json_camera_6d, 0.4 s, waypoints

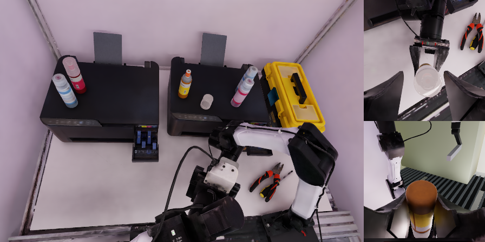R 88 223 675, -54 81 -22, 84 49 -24, 35. L 86 173 589, 36 -42 84, 91 37 -20, 60. Camera 821, 15 -49 -86
{"right": {"position": [0.088, 0.223, 0.675], "rotation": [0.086, 0.310, 0.947, 0.836, 0.495, -0.238], "gripper": 0.035}, "left": {"position": [0.086, 0.173, 0.589], "rotation": [0.223, -0.831, -0.510, 0.907, 0.368, -0.203], "gripper": 0.060}}

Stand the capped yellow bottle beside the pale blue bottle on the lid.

{"right": {"position": [0.088, 0.223, 0.675], "rotation": [0.086, 0.310, 0.947, 0.836, 0.495, -0.238], "gripper": 0.000}, "left": {"position": [0.089, 0.174, 0.589], "rotation": [0.225, -0.831, -0.510, 0.904, 0.373, -0.209], "gripper": 0.060}}
